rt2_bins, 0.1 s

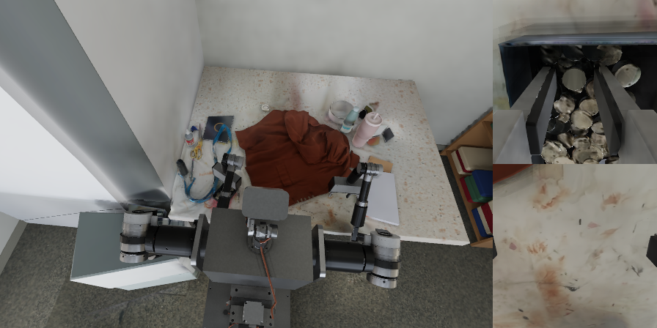R 391 -417 72, 1 -1 -100, 0 -100 1, 82. L 413 166 21, 1 1 -100, -51 -86 -1, 21. Camera -184 34 1302, 50 3 -86, 9 -100 2

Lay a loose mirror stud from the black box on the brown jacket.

0 128 128 128 128 128 128 0 128 128 127 128 128 128 194
